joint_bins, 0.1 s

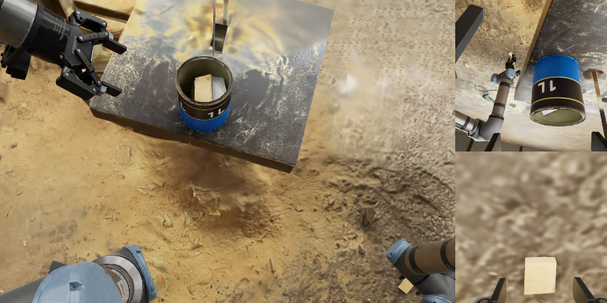R joints -119 -176 -98 -8 88 -3, 305 -636 31, -21 8 -97, -45 -89 3, 69. L joints -51 -84 -98 -120 51 -60, 441 274 858, 8 -74 -66, 94 27 -19, 88. Camera 167 28 1586, 25 4 -97, 28 -96 4

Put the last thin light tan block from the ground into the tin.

128 127 129 129 128 128 176 128 128 128 128 128 128 255
